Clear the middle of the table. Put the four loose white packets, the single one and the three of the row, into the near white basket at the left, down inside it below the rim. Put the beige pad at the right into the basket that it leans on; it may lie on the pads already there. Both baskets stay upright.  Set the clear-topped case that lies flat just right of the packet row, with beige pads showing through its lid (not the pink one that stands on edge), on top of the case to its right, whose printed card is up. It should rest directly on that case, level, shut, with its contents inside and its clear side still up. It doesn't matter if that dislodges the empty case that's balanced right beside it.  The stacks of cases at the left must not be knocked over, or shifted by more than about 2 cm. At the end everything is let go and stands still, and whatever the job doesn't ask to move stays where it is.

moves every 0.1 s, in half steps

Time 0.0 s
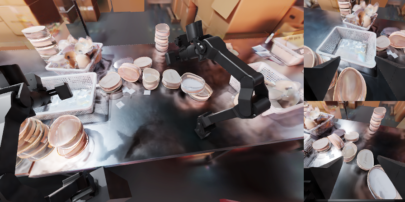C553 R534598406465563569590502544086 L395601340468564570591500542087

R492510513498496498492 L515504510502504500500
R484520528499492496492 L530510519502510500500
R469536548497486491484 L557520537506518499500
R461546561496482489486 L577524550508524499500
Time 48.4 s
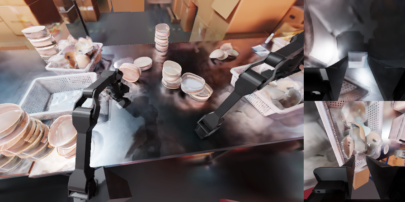C553 R675612377546588514587452511027 L451667377503600502572500431047

L500502498500500500491
L500502500498500500495
L500502500500500500495
L500492500500500500495
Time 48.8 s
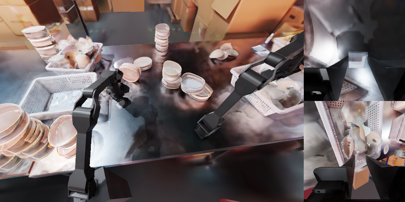C553 R675612377546588514587452511027 L451667377503600502572500431045

L500482498500500500506
L500466498
L500454500
L500450500
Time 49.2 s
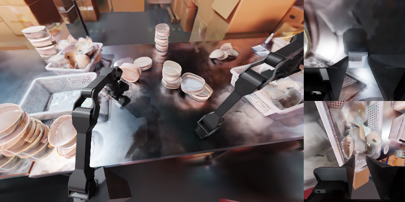C553 R675612377546588514587452511027 L450661377502600501572499431045

L500454500
L500474500
L500488502
hold
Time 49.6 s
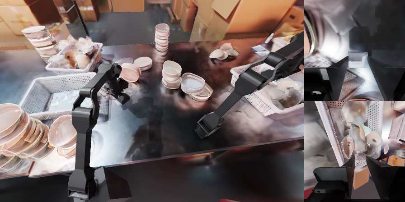C553 R675612377546588514587452511027 L450657377503600502572499431045

hold
hold
L497480504504494501500
L495464507508490499500
L482434511517478496500
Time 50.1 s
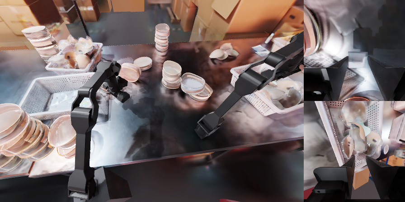C553 R675612377546588514587452511027 L450654377502600504575501433045

L474412514521470495500
L449400517529458494500
L429396518533452493500
L402416518536450491500
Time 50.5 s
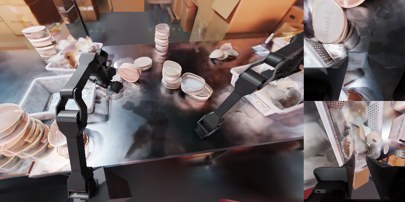C553 R675612377546588514587452511027 L441636381502597523590508456045

L386434515535452493500
L375462510533454493500
L370478507529456494500
L370486507529460494500
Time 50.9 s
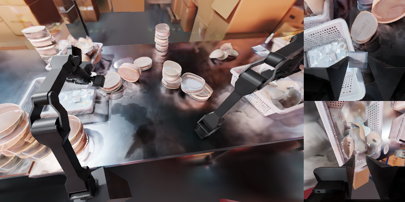C553 R675612377546588514587452511027 L412626383494588547599511494045

L370488507529460494500
L368492506531458495500
L366498504531458493500
L380524506527460492500
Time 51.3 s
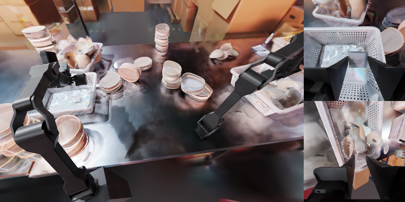C553 R675612377546588514587452511027 L386625384481577561597505524046

L394546508523464493500
L426586509505478495500
L448612510491492495500
L474616508487500494500
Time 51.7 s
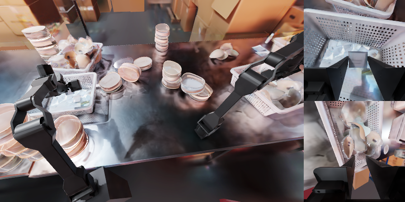C553 R675612377546588514587452511027 L372640385475576560593500538046

L489606508489500494500
L497582506492500497500
L499564506494502499500
L499540504
